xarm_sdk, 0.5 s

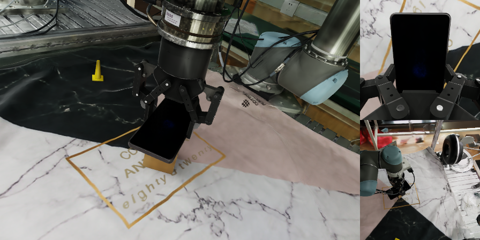R 482 44 92, -1 1 -100, 41 -91 -1, 76. Camera 757 252 370, -66 -45 -60, -68 70 22
arm.set_servo_cartesian([482.1, 44.5, 91.6, -179.5, 0.2, 24.0])
arm.set_gripper_position(742)

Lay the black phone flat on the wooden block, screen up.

arm.set_servo_cartesian([481.9, 44.7, 75.3, -179.5, 0.2, 23.9])
arm.set_gripper_position(347)
